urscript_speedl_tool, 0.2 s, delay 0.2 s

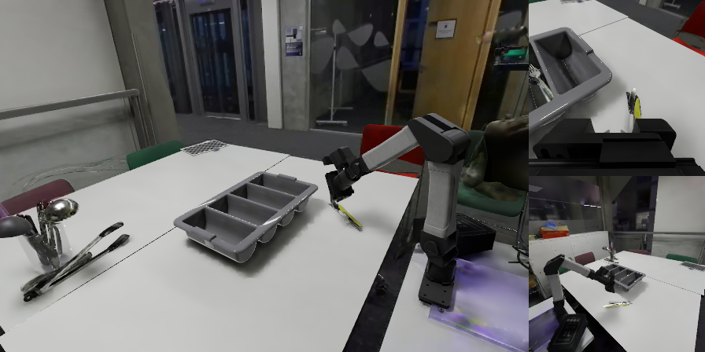R 242 551 966, -18 68 71, 97 -1 26, 21. Camera 646, -2 41 91, 100 5 0

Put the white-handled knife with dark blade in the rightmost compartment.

speedl(in_tool([-0.038, 0.051, 0.010, -0.08, 0.00, 0.06]), a=5)
rq_move(183)
